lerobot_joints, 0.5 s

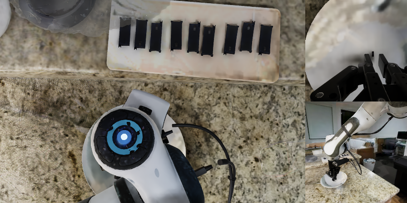R joints 9 26 17 -113 -8 136 6, 542 263 26, -5 1 -100, -41 91 3, 18. Camera 554 222 803, 12 1 -99, 3 -100 -1
{"j1.pos": 8.5, "j2.pos": 25.9, "j3.pos": 17.5, "j4.pos": -112.9, "j5.pos": -7.9, "j6.pos": 135.9, "j7.pos": 6.4, "grip.pos": 21}

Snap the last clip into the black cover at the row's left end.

{"j1.pos": 8.7, "j2.pos": 23.4, "j3.pos": 17.4, "j4.pos": -116.6, "j5.pos": -9.9, "j6.pos": 139.6, "j7.pos": 5.0, "grip.pos": 20}
